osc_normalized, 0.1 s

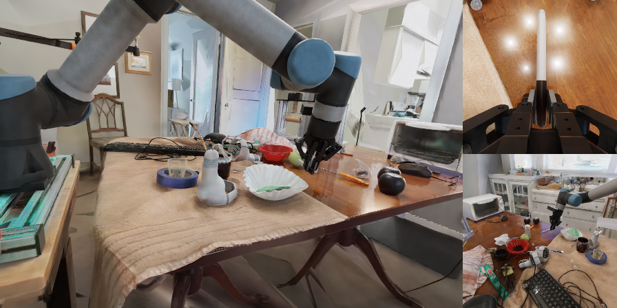R 717 -211 69, 16 30 -94, 89 -46 0, 12. Camera 200 -677 237, 46 86 -23, 89 -46 8

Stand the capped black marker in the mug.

[-0.015, 0.009, 0.003, -0.012, 0.011, 0.000, 1.00]
